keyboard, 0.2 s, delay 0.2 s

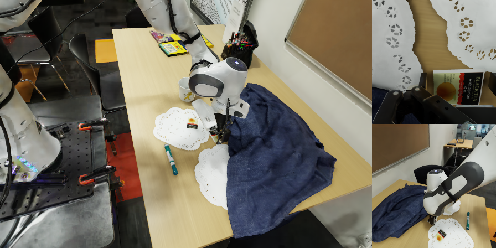R 175 647 539, -1 100 0, -37 -1 93, 83. Camera 654, 6 73 68, 100 -8 0

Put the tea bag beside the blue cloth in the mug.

-
